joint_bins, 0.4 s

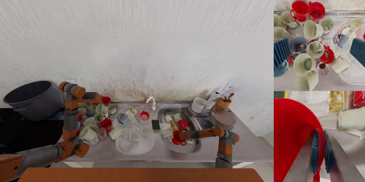R joints 101 -89 -69 -110 15 106 -23, 384 -340 210, 34 19 -92, 15 -98 -15, 6. L joints -121 -95 113 -124 5 127 -19, 527 319 434, 50 0 -87, -1 -100 0, 88. Torso joints 359. Base. Camera 56 1 925, 77 1 -63, 1 -100 -1

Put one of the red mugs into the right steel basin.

120 129 130 137 131 113 123 0 128 128 128 128 128 128 128 255 128 128 128 128
